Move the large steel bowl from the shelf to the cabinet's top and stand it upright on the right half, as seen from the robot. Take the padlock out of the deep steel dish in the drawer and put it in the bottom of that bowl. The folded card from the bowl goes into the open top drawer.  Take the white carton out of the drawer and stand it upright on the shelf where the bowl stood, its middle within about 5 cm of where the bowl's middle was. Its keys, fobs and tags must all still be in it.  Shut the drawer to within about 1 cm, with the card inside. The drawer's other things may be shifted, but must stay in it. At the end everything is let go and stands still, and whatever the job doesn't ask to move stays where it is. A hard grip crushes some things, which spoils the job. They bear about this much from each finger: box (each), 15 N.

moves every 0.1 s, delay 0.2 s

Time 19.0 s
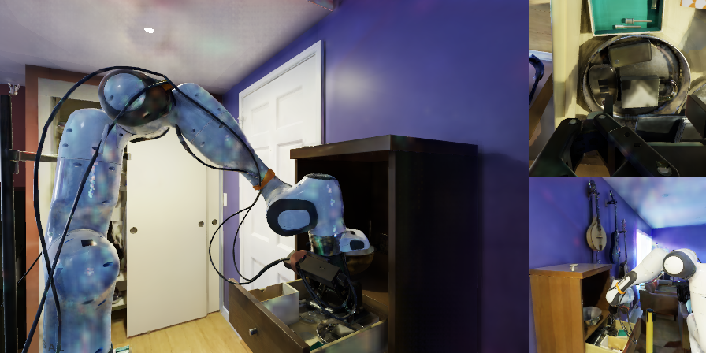C500 R546589410516598514438499578068e434467389

R503503501
hold
R500499498
R499498499
R498498500
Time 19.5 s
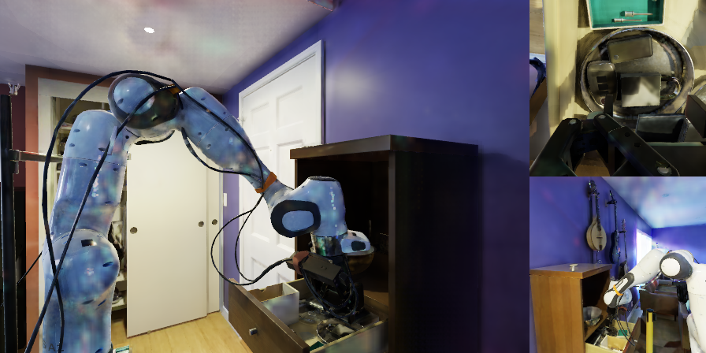C500 R548590411515598511438500579068e436468391

R498498501
R498498501
R498498501
R498498501
R498498501
R498498500
R498499500
R498500500
R498500499
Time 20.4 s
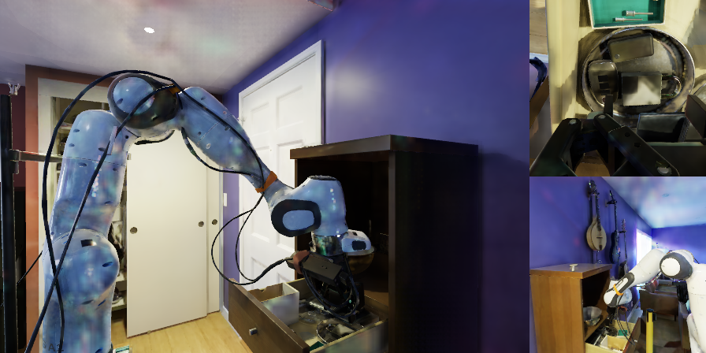C500 R548590411515598512438500579068e436468391

R498501499
R498501499
R498501499
R498501499
hold
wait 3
